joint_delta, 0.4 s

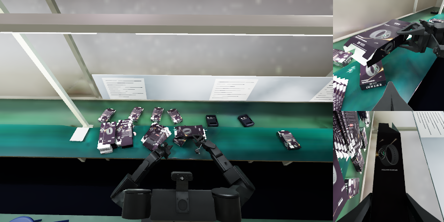R joints -26 37 39 -84 45 -5 -29, 508 -144 189, 58 81 1, 0 -1 100, 41. L joints 14 -25 -32 116 35 -6 -37, 404 29 224, 63 -73 -25, -75 -66 1, 0. Camera -100 66 1247, 64 0 -77, 1 -100 0

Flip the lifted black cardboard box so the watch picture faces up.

R462514518570470474323499 L534476501456545439515500
